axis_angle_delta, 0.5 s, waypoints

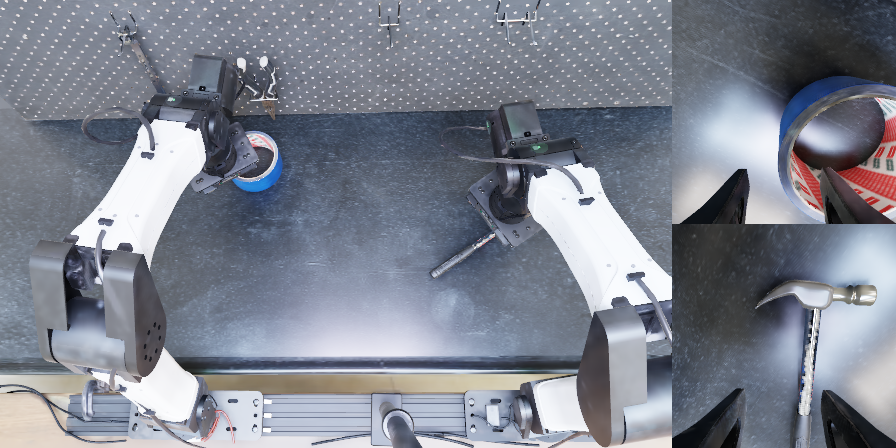R 286 -203 51, 4 1 -100, -83 -55 -4, 42. L 369 206 63, 15 8 -99, 48 -88 0, 41. Camera 55 -9 872, 26 5 -96, 0 -100 -6

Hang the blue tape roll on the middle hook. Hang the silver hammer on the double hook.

right position: -1.3 -0.3 -4.1; rotation: -0.18 0.97 -0.16 3.8; gripper: 4.2
left position: 0.2 0.3 -3.2; rotation: -0.20 0.93 0.32 0.6; gripper: 4.2
